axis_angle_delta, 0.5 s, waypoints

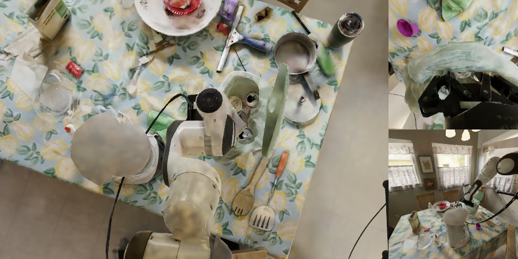R 573 -213 157, -4 -22 -97, 99 -12 -2, 73. Camera 367 -67 1544, 14 -2 -99, -10 -99 1

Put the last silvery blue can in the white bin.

position: 1.2 0.3 10.7; rotation: 0.02 0.01 1.00 9.0; gripper: 8.7
